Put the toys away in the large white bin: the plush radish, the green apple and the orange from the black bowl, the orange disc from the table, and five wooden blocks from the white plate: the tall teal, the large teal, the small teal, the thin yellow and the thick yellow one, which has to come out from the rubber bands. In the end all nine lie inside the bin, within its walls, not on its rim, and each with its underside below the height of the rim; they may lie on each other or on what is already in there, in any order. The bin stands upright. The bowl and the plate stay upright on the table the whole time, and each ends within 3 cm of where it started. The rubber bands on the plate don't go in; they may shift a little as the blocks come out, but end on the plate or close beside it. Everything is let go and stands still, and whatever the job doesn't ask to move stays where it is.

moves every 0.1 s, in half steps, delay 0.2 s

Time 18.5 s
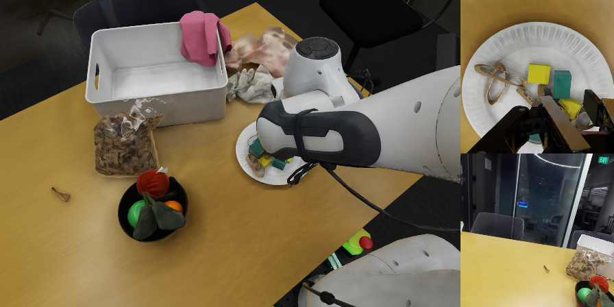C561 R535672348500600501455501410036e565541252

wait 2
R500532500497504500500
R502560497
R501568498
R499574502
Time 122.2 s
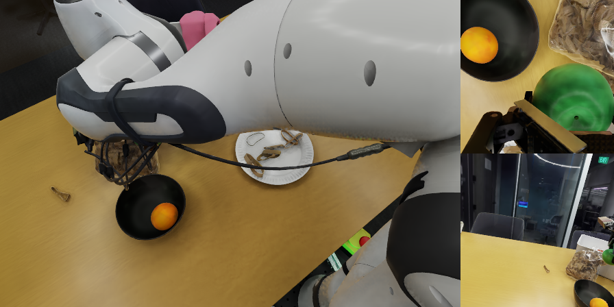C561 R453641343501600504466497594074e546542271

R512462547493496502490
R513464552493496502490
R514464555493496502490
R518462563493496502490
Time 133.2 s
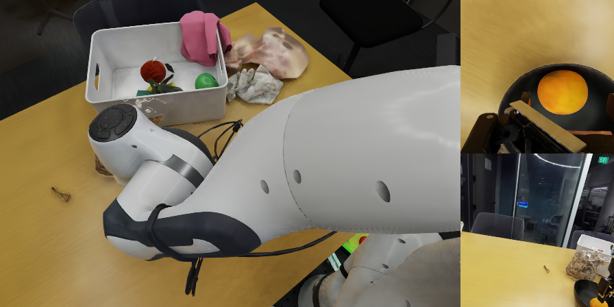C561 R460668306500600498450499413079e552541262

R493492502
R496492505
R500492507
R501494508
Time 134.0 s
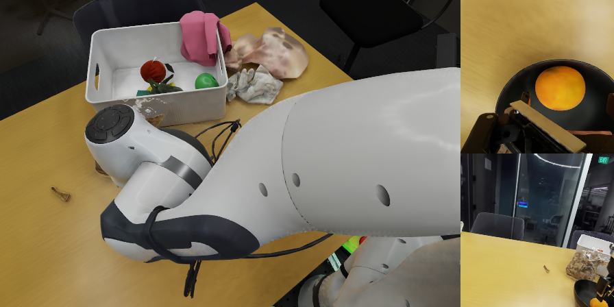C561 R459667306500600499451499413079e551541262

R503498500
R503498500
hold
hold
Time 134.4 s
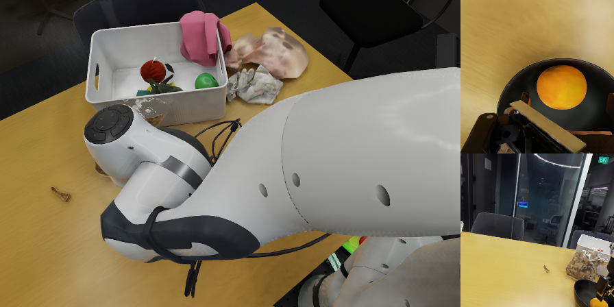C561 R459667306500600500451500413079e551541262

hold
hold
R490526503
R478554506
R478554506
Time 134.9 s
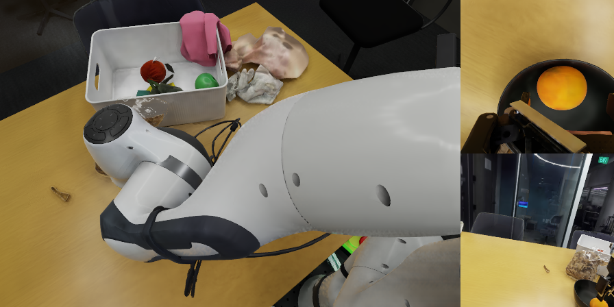C561 R459667306500600500451500413079e551541262

R479580504
R482598504
R485610504
R489590502
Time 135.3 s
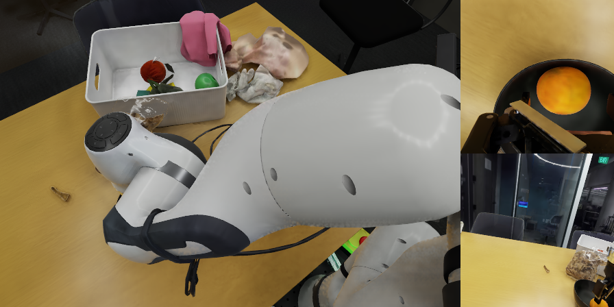C561 R458673306501600501451501413079e547542265

R493564500
R496534499
R494516501
R493506502501500506460
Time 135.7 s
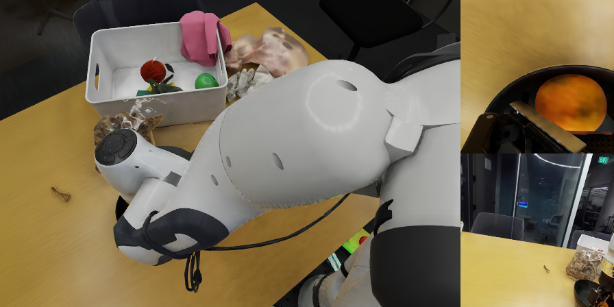C561 R457684307502600500451501413079e540543270

R493506502501500506460
R497508500500500503460
R501510498499500502460
R502510497500500500460
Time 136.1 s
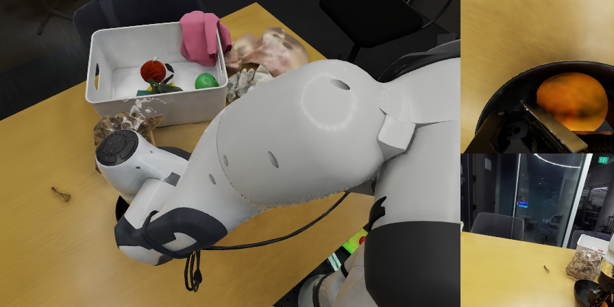C561 R456684307500600500451500413066e539544271

R502508497500500500460
R502508497
R502506497
R502506497
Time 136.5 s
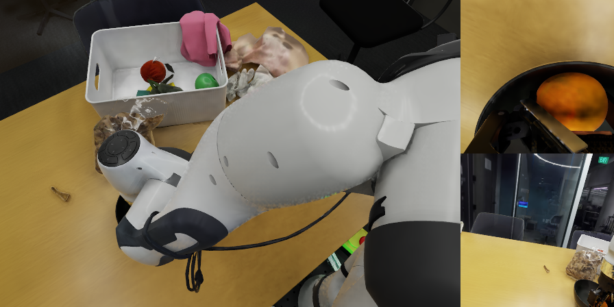C561 R456685307500600500451500413066e540544271

R502506497
R502482497
R502456497
R502410497
R504366498
R498326506
R498350503
R498344503
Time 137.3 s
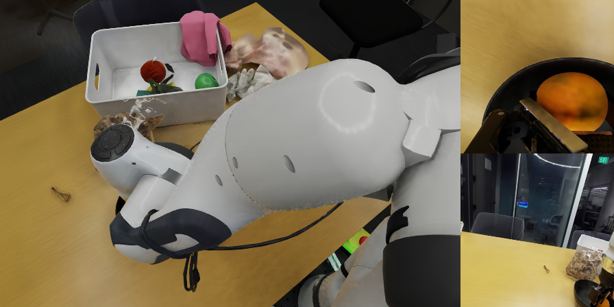C561 R456678308501600501450501413066e543543268

R490368523496494505490
R480380547496490505490
R468400569496488505490
R464420581496486505490
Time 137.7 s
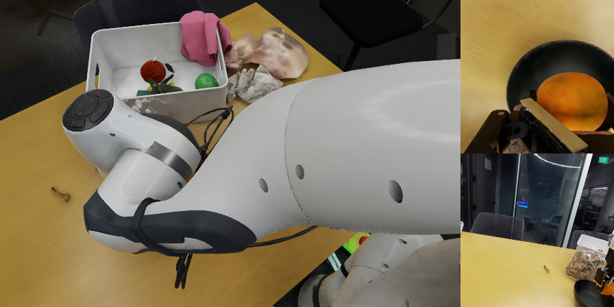C561 R455659310501600504450503414066e551541262

R464434585496486505490
R468454566496486502490
R467458568497486500490
R463456572499486502490
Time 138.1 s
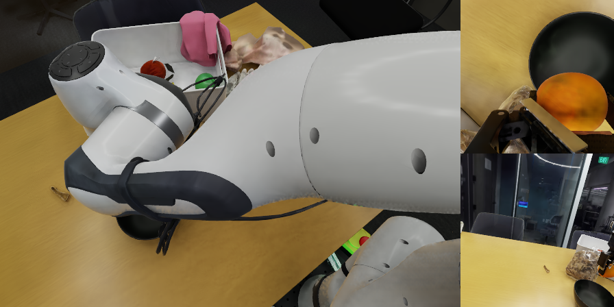C561 R452649322497600505453503412066e551541263

R460450583502484501490
R470452570500486500490
R470450573500486500490
R468448576500486500490
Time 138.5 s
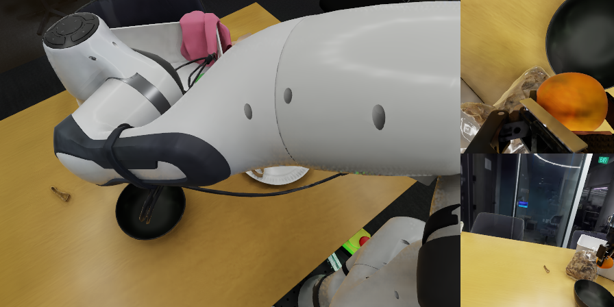C561 R447645331495600506457503410066e547542267

R464444585503484500490
R472452571503486500490
R469452574503486500490
R468450576503486500490
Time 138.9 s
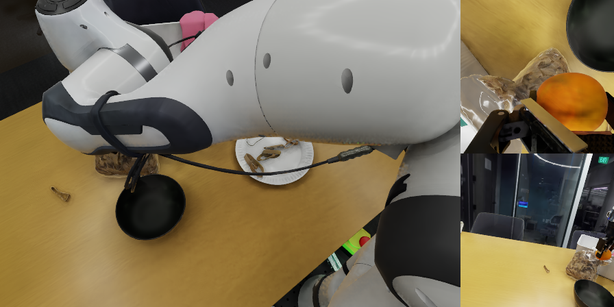C561 R443641342493599507460504408066e543543272

R465444586503484500490
R472450571501486498490
R470456577501486498490
R466464582503484500490
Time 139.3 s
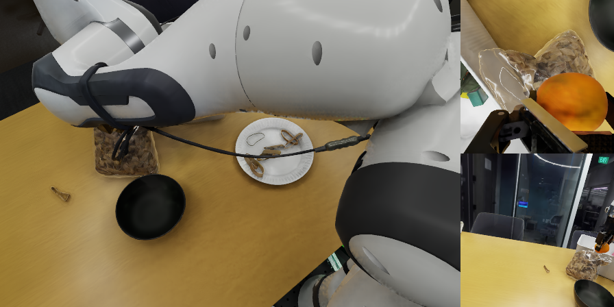C561 R438637352491599509464506407066e539545277

R462466591504484501490
R460470597504482501490
R459474602504482501490
R459476602504482501490
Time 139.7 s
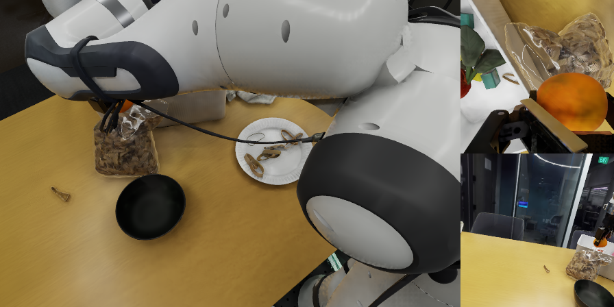C561 R434634363489599511468507405066e534548283

R458486599506482499490
R460496597506484499490
R459504592506484499490
R462520584506484499490
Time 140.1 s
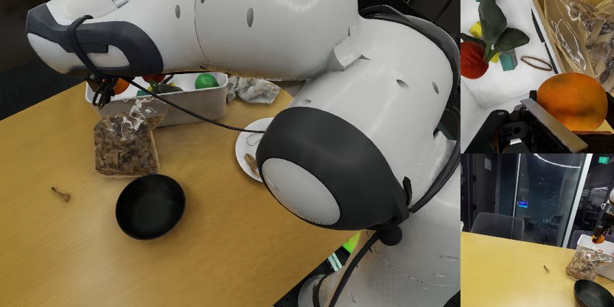C561 R429635377487598513473509404066e528553291

R464532578506484499490
R465542574506486499490
R464546571506486502490
R464548571506486502490
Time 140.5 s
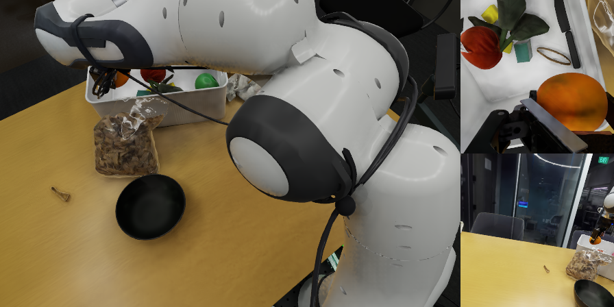C561 R425642388486598514478511403066e522560299

R464546571509486502490
R466546569509486502490
R467546568509486502490
R465548566509486502490
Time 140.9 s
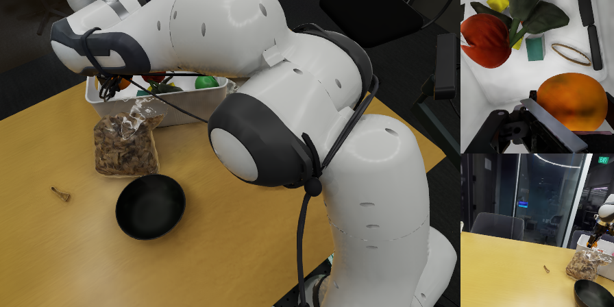C561 R421655396485598515481512403066e517569306

R467550568509486502490
R465550566509486502490
R466550565507488500490
R470526550507488500490
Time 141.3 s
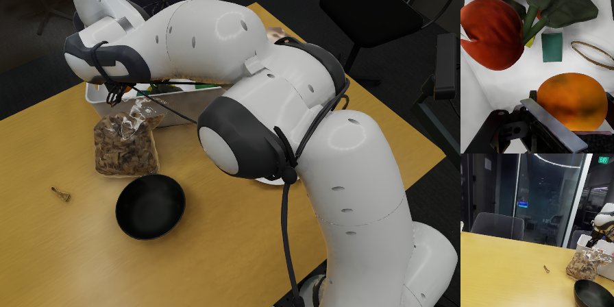C561 R419667404483597516484513402066e513578311

R473522542507490500490
R475516534507490500490
R480512527506492499490
R481508526506492499490
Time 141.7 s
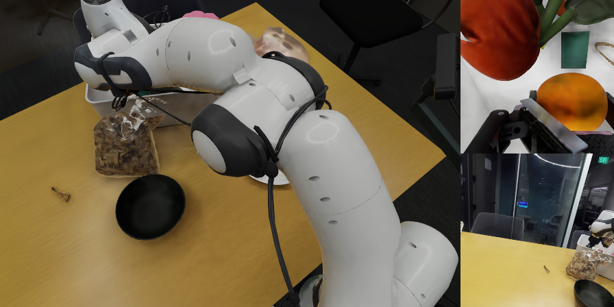C561 R416677410483597517485514402066e510587316

R482504524506492499490
R483494522506492499490
R486492519506490499490
R485488516506490499490
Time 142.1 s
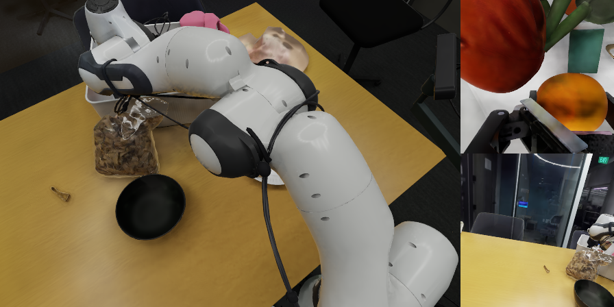C561 R416683411483597516485514402066e509592317

R488488513506490499490
R488490513507492500490
R487492510506492499490
R490492510506492499490
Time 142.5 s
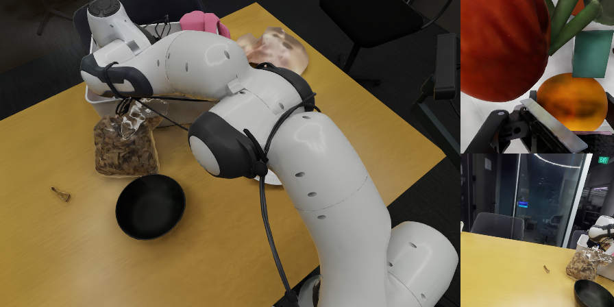C561 R415685412483597516485514402066e508594318

R490490510506492499490
R490490510506492499490
R491490508504492498490
R491490508505492496490
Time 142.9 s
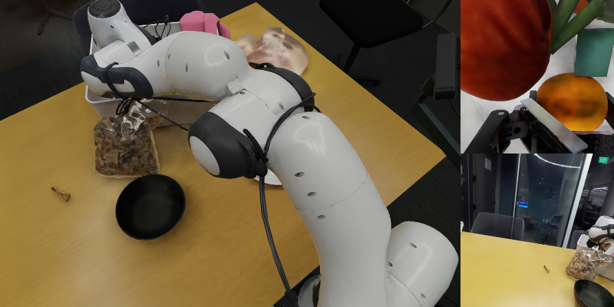C561 R415685412482597517485514402066e508594318

R491490508505492496490
R492492507504492498490
R494492505504494498490
R496492502
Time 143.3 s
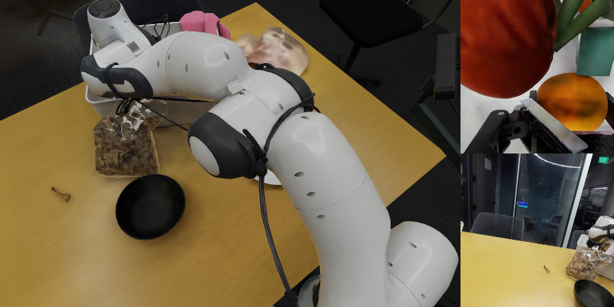C561 R415685413482597518487515402066e508595318

R497492500
R498492499
R500494497
R502496497
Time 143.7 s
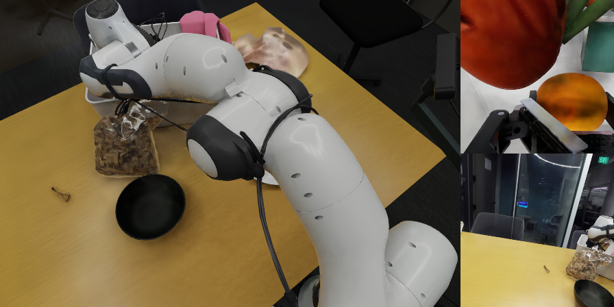C561 R414685414482597519489517402066e507596318

R504496498
R504498498
R504498498
R502498497
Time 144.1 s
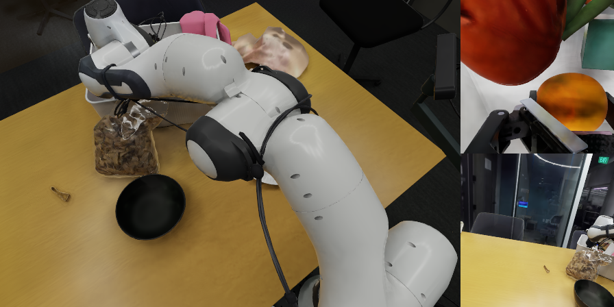C561 R413684414482597519489517402066e507596318

hold
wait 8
R501498498497502500519
R501498498497502500519
R505472494499502502519
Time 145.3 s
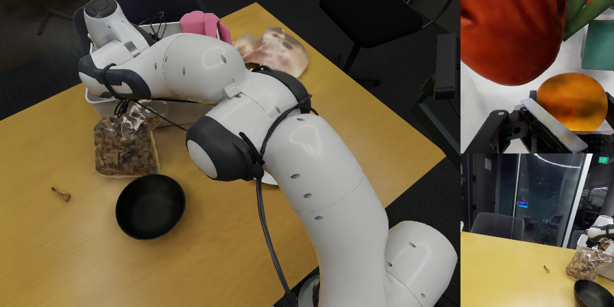C561 R414684414482597519489517402066e507596318

R508446489499502502513
R518408483
R528380476
R554370475494502498500
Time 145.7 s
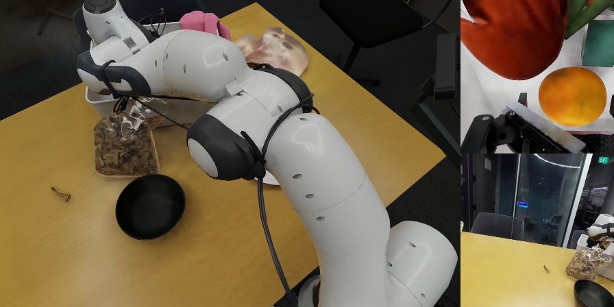C561 R414680414482597519489518402084e508593317

R574372475491502496500
R590382477488500493500
R596392479486500492500
R594398481484498491500
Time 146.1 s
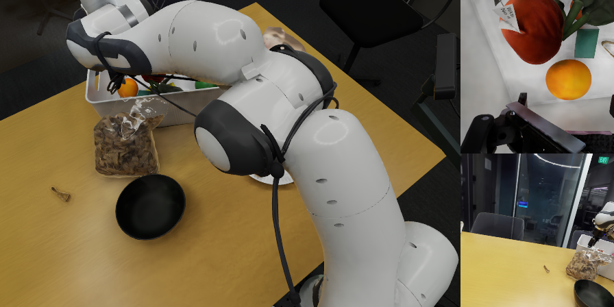C561 R421660413485597519488517402084e513582314

R592402481484498491500
R585402484486498492500
R581400486486498492500
R580394490488498493500
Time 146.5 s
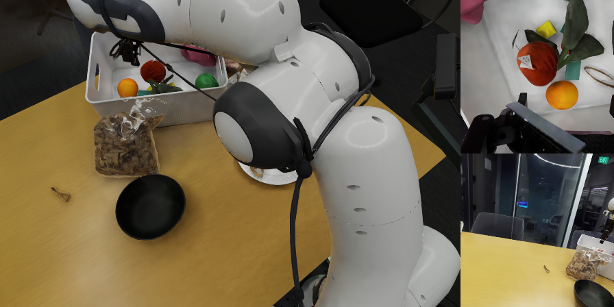C561 R437643411492599512487511401084e520572311

R582388494488498496500
R552422501493496500500
R524458505496496502500
R498490506
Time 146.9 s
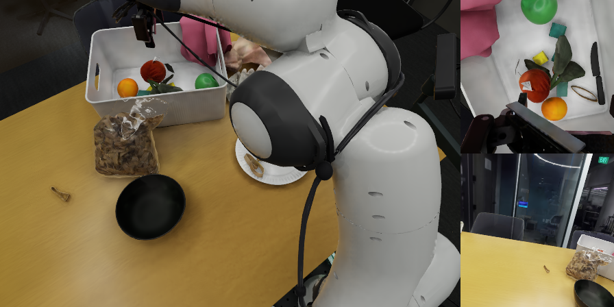C561 R452626409498600506487506401084e525566309

R485510504
R481514506
R482512507
R484510508
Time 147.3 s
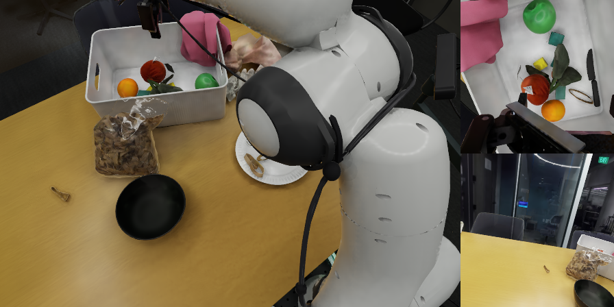C561 R455621408498600505487505401084e526565309

R487506510
R490500510
R492496507
R496496505
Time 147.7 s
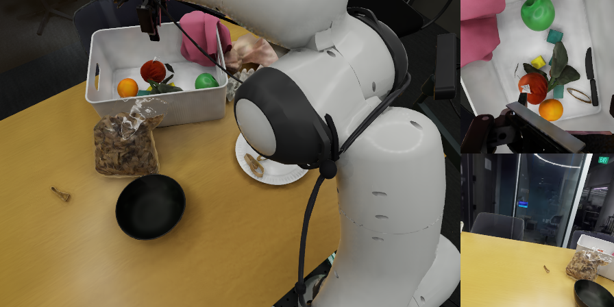C561 R454623408498600504489504401084e526566309

R499496502
hold
hold
hold
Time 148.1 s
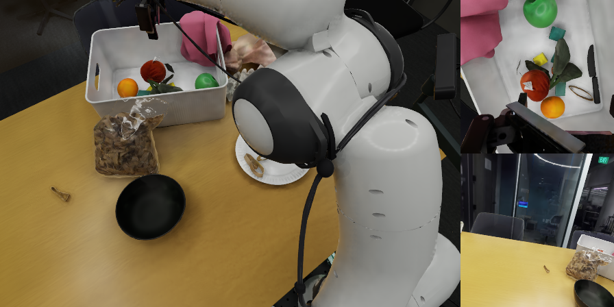C561 R453622409497600505489504401084e525567310

hold
hold
hold
hold
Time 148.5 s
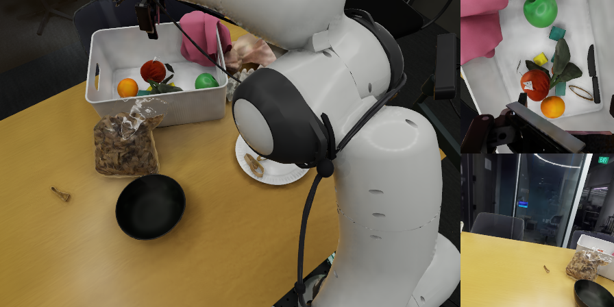C561 R453622409497600505489504401084e525567310

hold
hold
hold
hold
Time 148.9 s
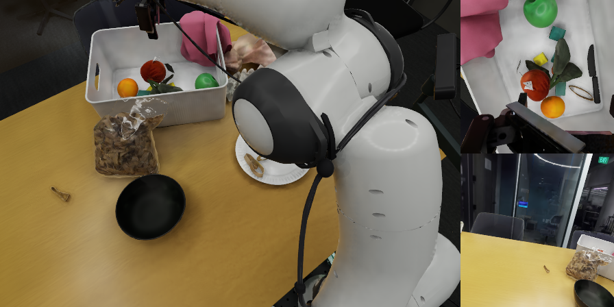C561 R453622409497600505489504401084e525567310

hold
hold
hold
hold
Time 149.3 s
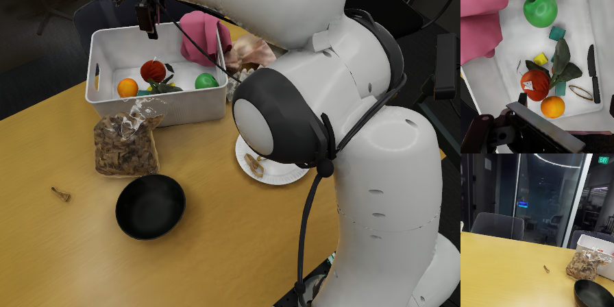C561 R453622409497600505489504401084e525567310

done
